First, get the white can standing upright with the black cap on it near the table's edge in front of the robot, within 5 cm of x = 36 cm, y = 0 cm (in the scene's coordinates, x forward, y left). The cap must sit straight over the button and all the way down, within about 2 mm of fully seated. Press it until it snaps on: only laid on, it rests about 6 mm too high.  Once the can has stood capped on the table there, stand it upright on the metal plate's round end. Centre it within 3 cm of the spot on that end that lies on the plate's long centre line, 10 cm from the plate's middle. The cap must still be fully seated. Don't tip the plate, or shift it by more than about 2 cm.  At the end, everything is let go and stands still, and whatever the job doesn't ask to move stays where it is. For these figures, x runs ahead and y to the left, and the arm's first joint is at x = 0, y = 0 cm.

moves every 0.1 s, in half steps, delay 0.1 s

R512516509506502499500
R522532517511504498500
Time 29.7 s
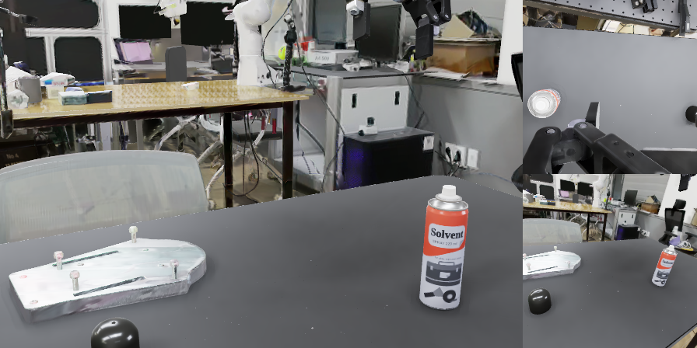C516 R537511411495592461413477457087e573417326

R545562533521506497500
R569586545529508494500
R583602550535510493500
R589608552539510491500
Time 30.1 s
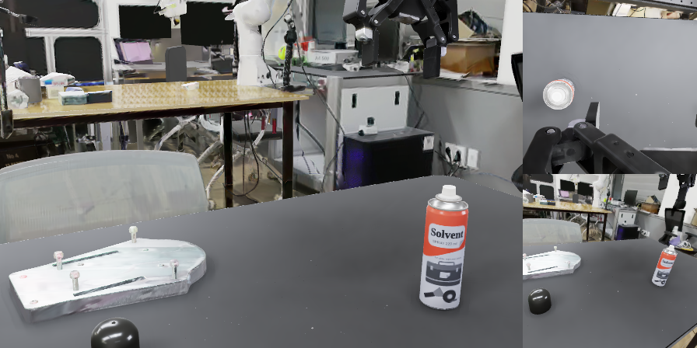C516 R542520417495595470411482458087e574417327

R587610548542508492500
R586608547543508491500
R572604539535506493500
R560600530529506494500
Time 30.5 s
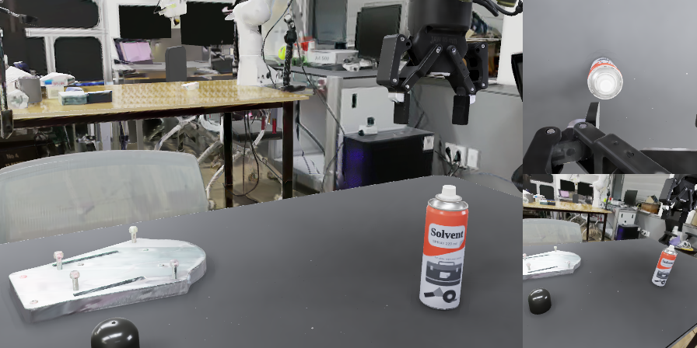C516 R555537426498599490408494461087e574417327

R540584520519504496500
R527572514510502497500
R516544511
R512522512
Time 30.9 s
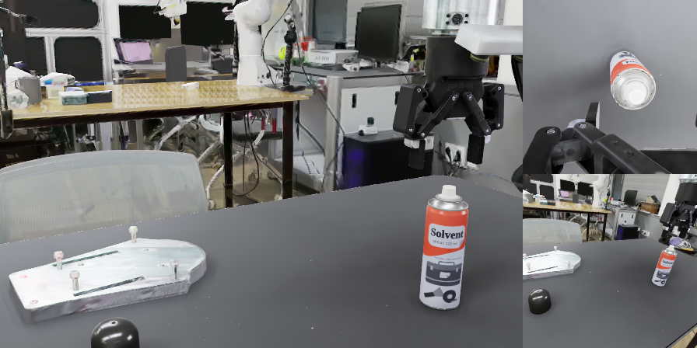C516 R560549428499600498407499463087e574418331

R511508510
R510500508
R510498508
R509498507
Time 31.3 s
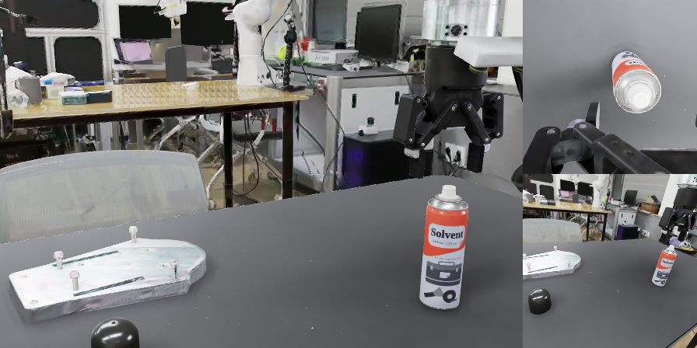C516 R560552428500600499407499463087e573418333

R507498503
R505498501
hold
hold
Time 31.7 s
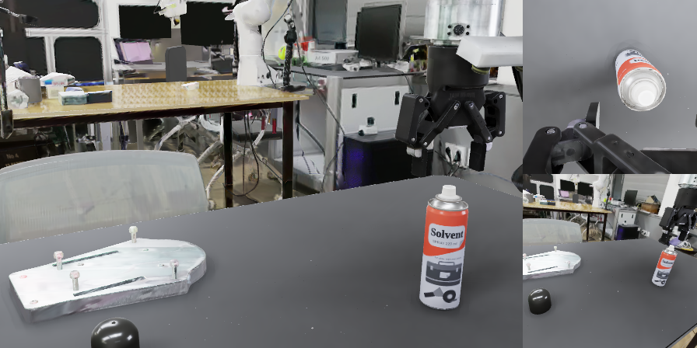C516 R561552429500600500407500463087e573418333

hold
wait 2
R499520494
R498542489
R500568488
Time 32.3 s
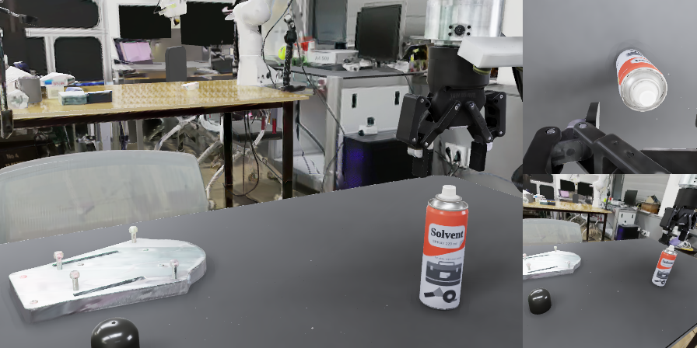C516 R561553429500600500407500463087e573418334

R500586488
R499588494
R496582498
R494556501
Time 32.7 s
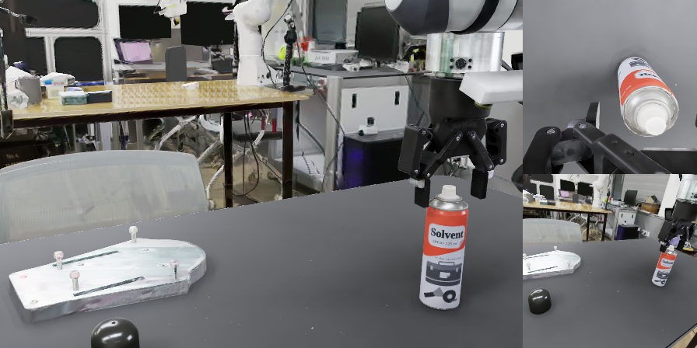C516 R562563427501600501408501462087e571419340

R491534501
R489516502
R488506503
R486502504
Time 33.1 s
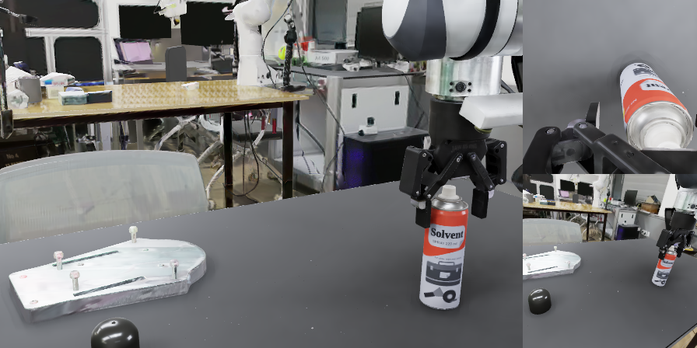C516 R563568427502600500408502462087e570420345

R488502503
R488502503
R490502503
R495502503
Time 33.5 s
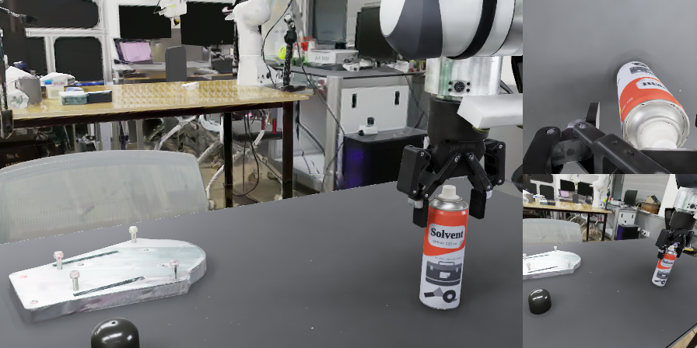C516 R562568427500600500407500463087e569420345

R498502504
hold
hold
hold
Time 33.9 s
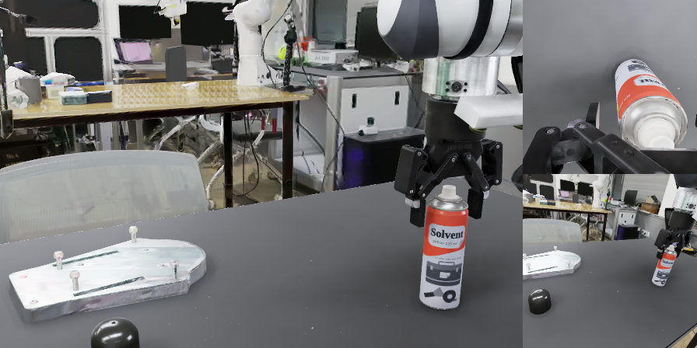C516 R561568428500600500407500463087e569421345

hold
hold
hold
R501500497500498500460
R501500497500498500460
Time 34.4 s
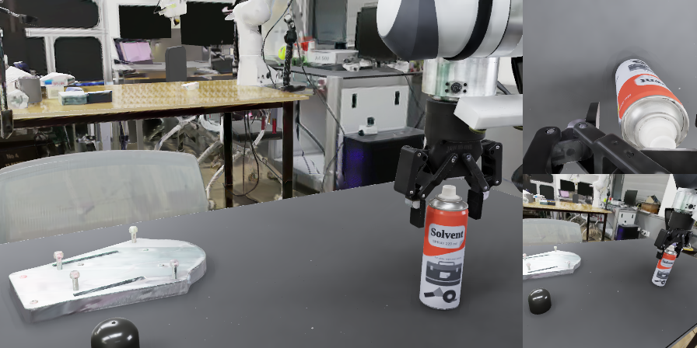C516 R561568428500600500407500463086e569421346

R501500497500500500460
R501500497500500500460
R501500497500500500460
R501500497500500500460
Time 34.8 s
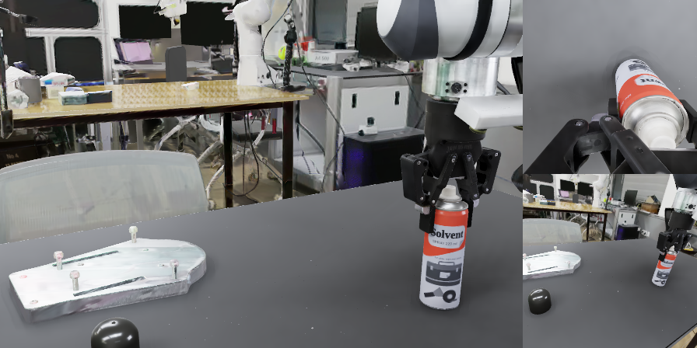C516 R561568428500600500407500462055e569421346

R501500497500500500460
R501500497500500500460
R501500497500500500460
hold
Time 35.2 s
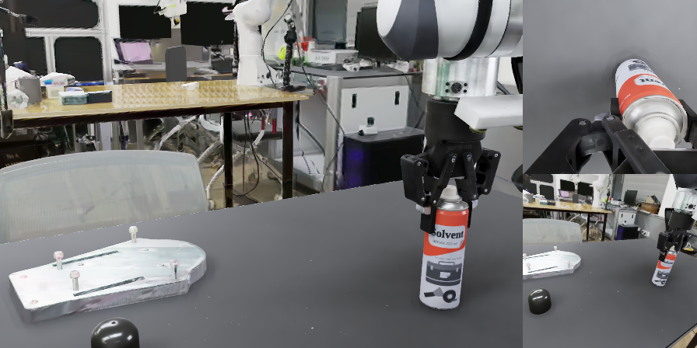C516 R561568428500600500407500462053e569421345

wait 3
R498480497
R497458495
R471444471
R446430448
R418440421
R401454400
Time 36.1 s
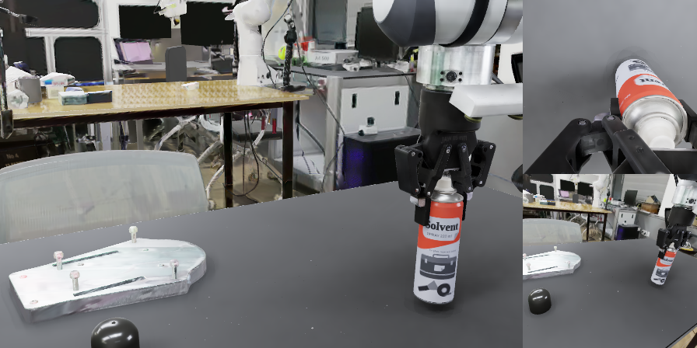C516 R557564425499600499408499461053e570419341

R403478395
R413494400
R445510430
R469522460505504497490
